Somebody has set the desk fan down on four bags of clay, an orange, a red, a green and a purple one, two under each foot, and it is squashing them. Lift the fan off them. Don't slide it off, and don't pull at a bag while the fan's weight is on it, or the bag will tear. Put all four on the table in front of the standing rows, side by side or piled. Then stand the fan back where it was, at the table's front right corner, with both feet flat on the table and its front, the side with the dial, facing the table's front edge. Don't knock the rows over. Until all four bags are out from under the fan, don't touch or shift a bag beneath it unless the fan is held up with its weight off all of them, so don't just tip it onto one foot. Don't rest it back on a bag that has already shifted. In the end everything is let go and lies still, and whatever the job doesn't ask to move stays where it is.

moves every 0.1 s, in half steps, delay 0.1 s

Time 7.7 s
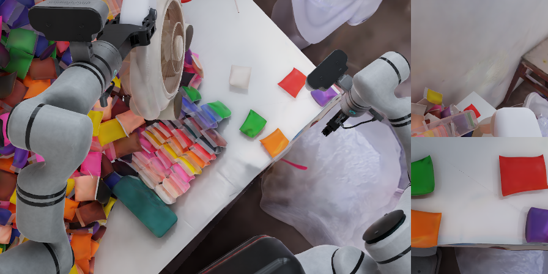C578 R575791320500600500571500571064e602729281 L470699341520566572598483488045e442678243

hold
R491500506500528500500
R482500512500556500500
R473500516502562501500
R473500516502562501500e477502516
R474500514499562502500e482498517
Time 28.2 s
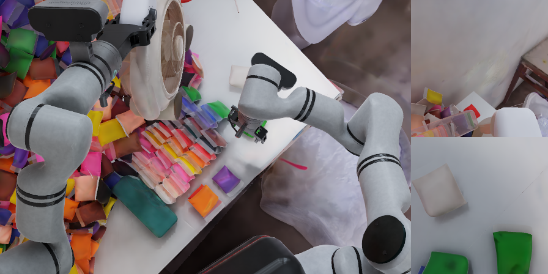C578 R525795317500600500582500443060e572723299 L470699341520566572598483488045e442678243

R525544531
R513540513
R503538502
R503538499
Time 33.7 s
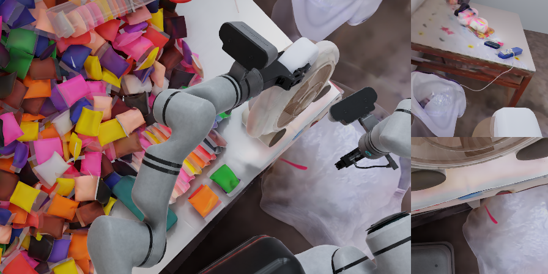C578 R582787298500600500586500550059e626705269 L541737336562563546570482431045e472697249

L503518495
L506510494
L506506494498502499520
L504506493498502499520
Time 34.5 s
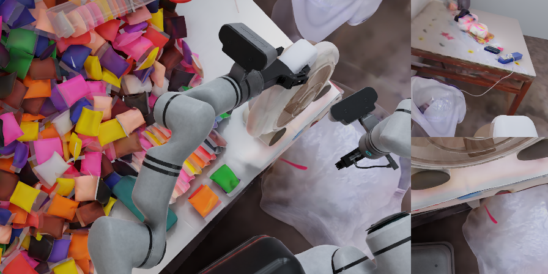C578 R582787298500600500587500550059e626705269 L542739336563562547569482430063e472698249

L497502498
L496504500
L499506497
L499504497
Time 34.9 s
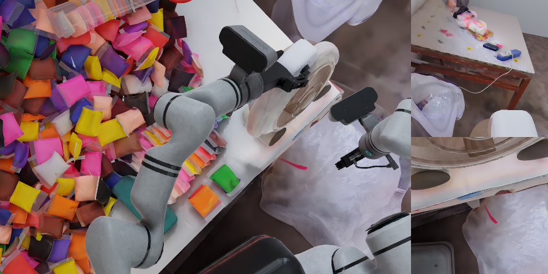C578 R582787298500600500587500550059e626705269 L542739336563562547569482430063e471698249

hold
hold
hold
hold
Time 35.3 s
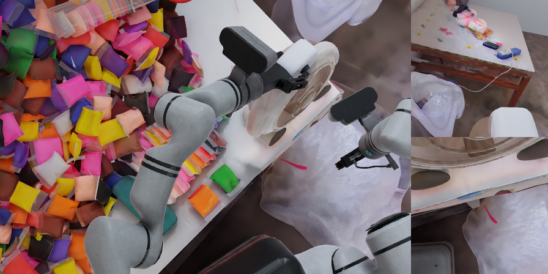C578 R582787298500600500587500550059e626705269 L542739335563562546569482430063e470698249

L486486489
L471470479
L454462472
L446458470
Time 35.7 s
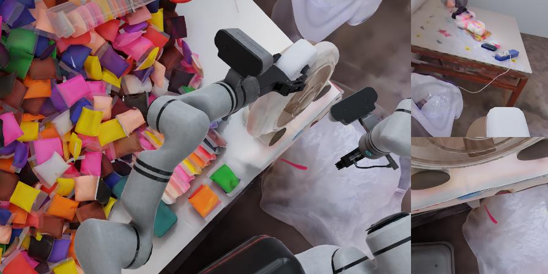C578 R582787298500600500587500550059e626705269 L539735332564562546569481430063e466699248

L454466475
L463476483
L482490491e478490498
L492498497e488490500
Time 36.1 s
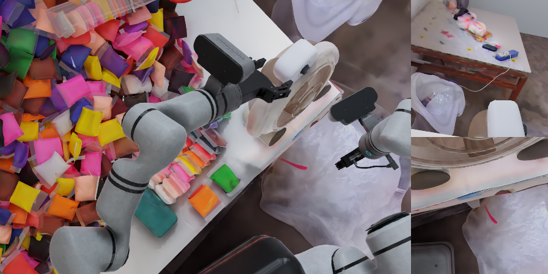C578 R582787298500600500587500550059e626705269 L532729328563562546569482430063e458700247

hold
hold
hold
hold
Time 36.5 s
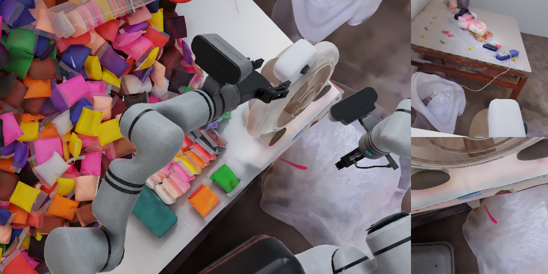C578 R582787298500600500587500550059e626705269 L531728327563562546569482430063e456699247

hold
hold
hold
hold
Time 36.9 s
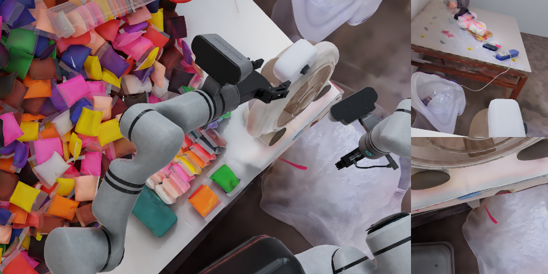C578 R582787298500600500587500550059e626705269 L531728327563562546569482430063e456699247

hold
hold
hold
hold
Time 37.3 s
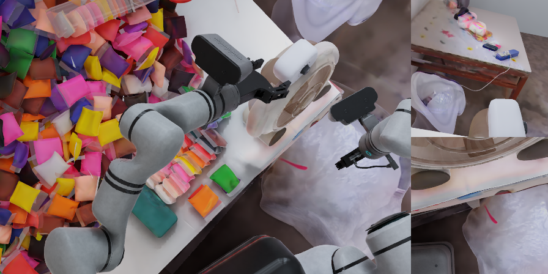C578 R582787298500600500587500550059e626705269 L531728327563562546569482430063e456699247

hold
hold
hold
hold
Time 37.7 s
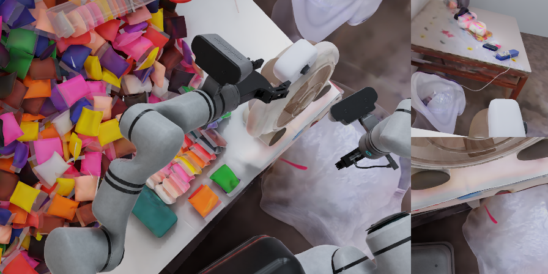C578 R582787298500600500587500550059e626705269 L531728327563562546569482430063e456699247

done
